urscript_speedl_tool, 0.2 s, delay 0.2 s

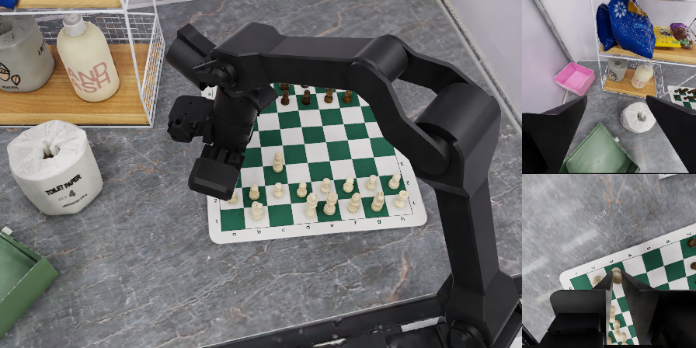R -54 666 452, -17 98 4, 25 1 97, 9. L -397 419 404, -17 64 75, 98 0 21, 86. Camera 712, 0 84 55, 100 -1 0

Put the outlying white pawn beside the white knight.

speedl(in_tool([0.000, -0.006, -0.008, 0.00, 0.00, 0.00]), a=5) # right
rq_move(255) # right
speedl(in_tool([0.000, 0.000, 0.000, 0.00, 0.00, 0.00]), a=5) # left
rq_move(0) # left
